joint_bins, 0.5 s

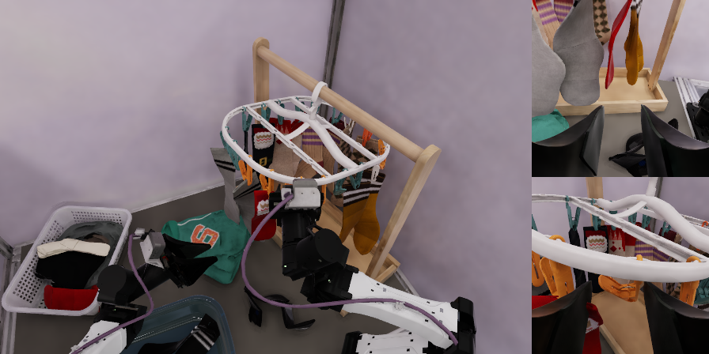R joints 46 57 59 31 65 -30, 298 -243 450, 91 -37 20, -38 -93 0, 50. L joints -31 91 55 54 51 -21, 301 -33 308, 12 -97 19, -99 -10 13, 36. Camera -121 -16 1013, 62 -24 -74, -38 -93 -1

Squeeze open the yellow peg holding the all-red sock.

128 128 128 128 128 128 148 121 146 139 149 126 113 108
